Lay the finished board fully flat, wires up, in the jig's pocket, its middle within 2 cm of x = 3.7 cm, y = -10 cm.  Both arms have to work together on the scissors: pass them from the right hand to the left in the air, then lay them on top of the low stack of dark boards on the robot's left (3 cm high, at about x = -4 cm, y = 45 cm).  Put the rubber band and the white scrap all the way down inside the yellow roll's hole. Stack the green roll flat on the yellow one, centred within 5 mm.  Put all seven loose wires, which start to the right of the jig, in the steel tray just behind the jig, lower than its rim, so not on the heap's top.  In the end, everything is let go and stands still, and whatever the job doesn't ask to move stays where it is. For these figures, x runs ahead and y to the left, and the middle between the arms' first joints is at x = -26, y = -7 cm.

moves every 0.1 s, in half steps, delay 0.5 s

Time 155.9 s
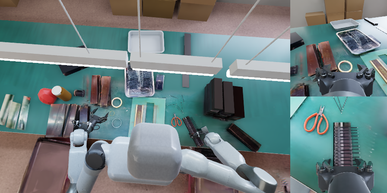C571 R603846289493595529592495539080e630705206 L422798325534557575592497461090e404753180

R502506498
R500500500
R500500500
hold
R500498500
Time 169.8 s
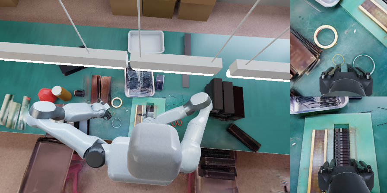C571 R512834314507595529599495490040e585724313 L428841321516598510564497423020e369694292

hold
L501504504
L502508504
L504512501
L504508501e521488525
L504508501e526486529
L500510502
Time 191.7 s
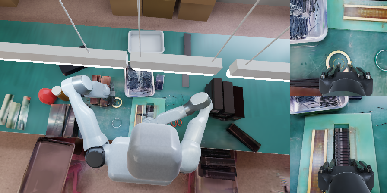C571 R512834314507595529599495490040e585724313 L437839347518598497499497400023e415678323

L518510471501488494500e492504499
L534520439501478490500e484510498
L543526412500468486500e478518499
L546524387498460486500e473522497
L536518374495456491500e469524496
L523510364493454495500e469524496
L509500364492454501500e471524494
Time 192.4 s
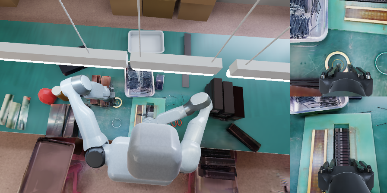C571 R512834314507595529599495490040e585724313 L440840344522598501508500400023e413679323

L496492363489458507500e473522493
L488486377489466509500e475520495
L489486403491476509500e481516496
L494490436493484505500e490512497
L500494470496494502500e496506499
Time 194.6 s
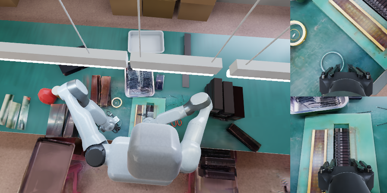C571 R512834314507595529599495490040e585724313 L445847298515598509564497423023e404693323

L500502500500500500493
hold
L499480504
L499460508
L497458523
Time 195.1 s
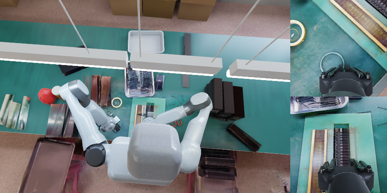C571 R512834314507595529599495490040e585724313 L445849299516598510564498423004e404694323

L496466531
L495482525
L498494512
hold
hold
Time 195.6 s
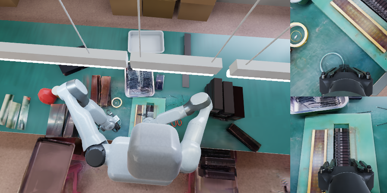C571 R512834314507595529599495490040e585724313 L445843301516598509564497423004e403690322

hold
L496504519e500498498
L497512567500504500496e500496500
L496518628e502494500
L497512676506502501496e504494499
L496496686506498501496e506494501
L499484665504496499496e506494501
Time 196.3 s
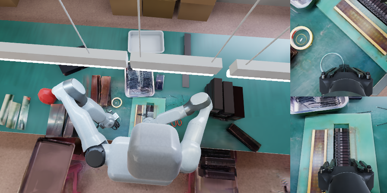C571 R512834314507595529599495490040e585724313 L444841304516598509564497423004e403685320

L499482615e504496499
L499490555e502498500
L502498514
hold
hold
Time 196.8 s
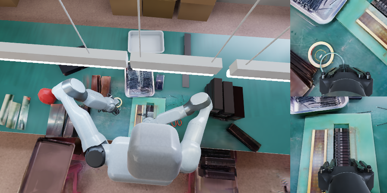C571 R512834314507595529599495490040e585724313 L443843338516598508563496423004e403684320

hold
L504500499
hold
hold
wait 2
L500506498
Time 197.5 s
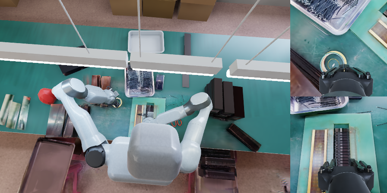C571 R512834314507595529599495490040e585724313 L443842345516598510564497423004e404684320

L500512498
L500514500
L502510504
L501508504
L500510502
L500512502
L500508502
L501502504
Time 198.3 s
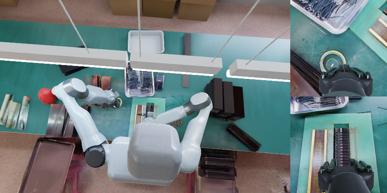C571 R512834314507595529599495490040e585724313 L443844344516598509564497423004e404686321

hold
hold
hold
hold
hold
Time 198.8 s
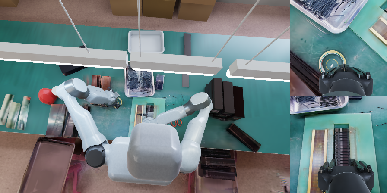C571 R512834314507595529599495490040e585724313 L443846344516598509564497423004e405687322

L500500500500500500514
L500500500500500500512
L500500500500500500509
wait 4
L500480500
L500460500
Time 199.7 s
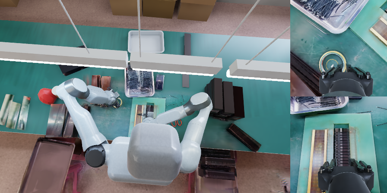C571 R512834314507595529599495490040e585724313 L444846345516598509564497423014e405686322

L500452500500498500513
L498458496500498500513
L497476494500500500509
L497492494
L497500494
L498500496
L496500497
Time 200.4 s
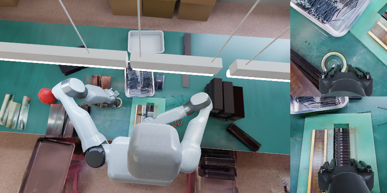C571 R512834314507595529599495490040e585724313 L444838346516598510564498423025e404682320

hold
hold
hold
hold
R506502503e504498498
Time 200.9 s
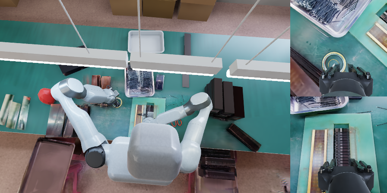C571 R512834314507595529599495490040e586724313 L444837345516598510564498423026e403680319

R526506515506500499500e513490494
R554512531514498496500e525480491
R584516540517496492500e538470485
R608516542519496489500e550462477
R626514540521494489500e558454468
R637512531519492491500e564450462
R641508514517490492500e567448453
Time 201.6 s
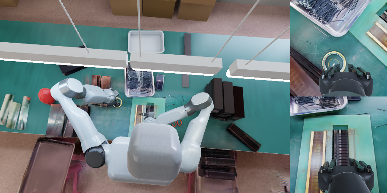C571 R516835317507594534599495491040e589721311 L444837345516598510564498423026e403680318

R639502498515490492500e568450447
R628502475511490494500e565454441
R611500457506490497500e562458437
R593500440502490500500e558462434
R572496432502490504500e552468435
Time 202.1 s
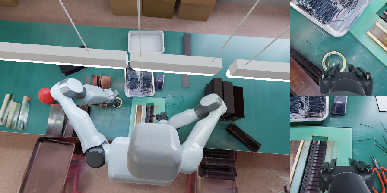C571 R544838327509586551600490498040e601712304 L443837345516598510564498423026e403680318

R553496425499492506500e546474438
R537496425497494506500e539478443
R520496437497494506500e530486452
R512498450497496506500e521490463
R504496471e513494478
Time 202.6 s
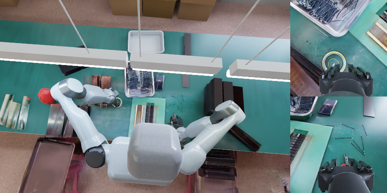C571 R565837319504582557599490509040e614703291 L443837345516598510564498423026e403680318

R502498488e505498491
hold
hold
hold
hold
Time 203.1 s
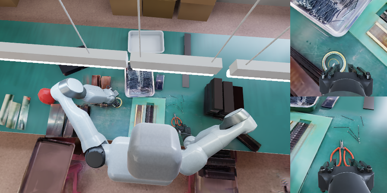C571 R571837304495583556599496515040e622699280 L443837345516598510564498423026e403680318

R497514508
R494528519
R495534523e524538465
R492532517e528538452
R500524512
R499522506
R498514502500500502486e513518474
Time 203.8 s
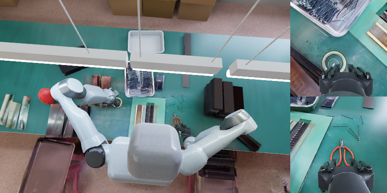C571 R571839305496583556599496514040e623701278 L443837345516598510564498423026e403680318

R498506502500500502486e516512466
R504502501500502500464
R502502502500500500471
R498502500500500500483
R498502500500500500489e505504489
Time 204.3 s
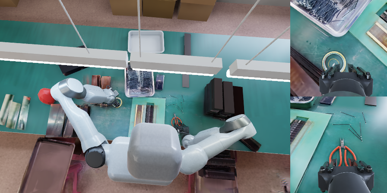C571 R570845308495583556599496516036e626708274 L443837345516598510564498423026e403680318

R498488500500498500489e511492474
R498472500500498500489
R493454509
R488446516
R484454520
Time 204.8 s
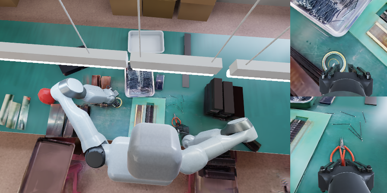C571 R570845308495583556599496514012e628708269 L443837345516598510564498423026e403680318

R486464518
R491482511e506496483
R497492506e506502483
R501496504
R499498504
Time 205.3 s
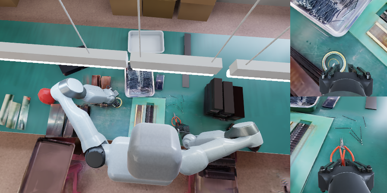C571 R568837309495583556599496515012e630704264 L443837345516598510564498423026e403680318

hold
hold
hold
hold
R491498509500496500490e497496506
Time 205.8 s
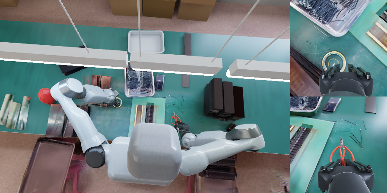C571 R567834310495583556599496515012e631702261 L443837345516598510564498423026e403680318

R468490534504482501490e491488525
R432480567509462505490e480476551
R403468593513446506490e467464573
R380458602513434504490e453454589
R367452592512426500490e438446597
R358446575510420499490e426438598
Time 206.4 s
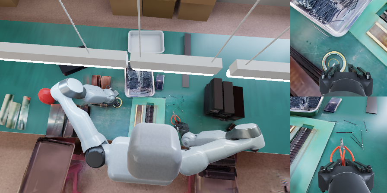C571 R564834312491583556598497520012e629700265 L443837345516598510564498423026e403680318

R362446552505422495490e417436591
R376448536503428492490e412436582
R389454518501434490490e412442570
R412460507499444490490e420450555
R436468502499458490490e436460538
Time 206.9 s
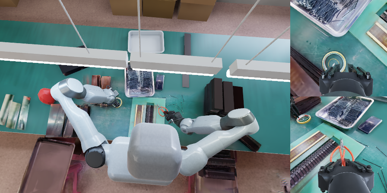C571 R532825331457578545571498571012e618691282 L443837345516598510564498423026e403680318

R464480503501476494490e458474522
R484490502502490498490e481488509
R496498501
hold
hold
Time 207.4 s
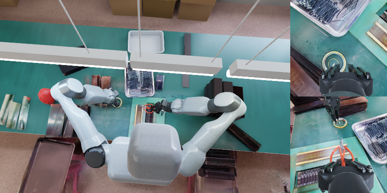C571 R507815334446582517526497596012e601679298 L443837345516598510564498423026e403680318

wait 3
L517492504500506498500e504496501
L560472510503524490500e516484502
L613442514508546483500e531466502
L646420503509566479500e542454499
L651410480507576479500e548448496
L630414461506578485500e550446494
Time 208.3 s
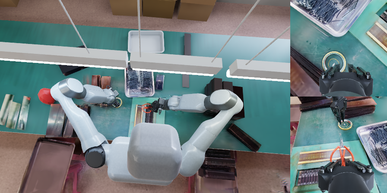C571 R505814334446583515522496597012e597677300 L444837344516598509563497422026e404678318

L600424449505574491500e547450492
L568442451504560498500e539460491
L538466469502538500500e525476493
L518486486500516500500e512490498
L506496497
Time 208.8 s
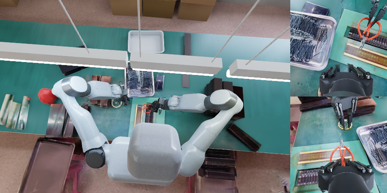C571 R504814334446583515522496597012e597677300 L476818342534594499509496401026e412670318

hold
hold
hold
L512510498
L520518497502498500500
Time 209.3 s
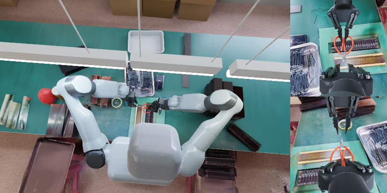C571 R504814334446583515522496597012e597677300 L485811335534594490480497402026e418664317

L518516496
L513514494
L513516494e494524513
L512516496e491526511
L512512498
L508508501
L506508499
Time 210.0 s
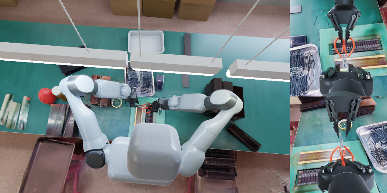C571 R504814334446583515522496597012e597677300 L488813335534594491480498402027e420666319

L504510499
L504512498e491520507
L506512499e489522507
L506508499
L502504502500498498473
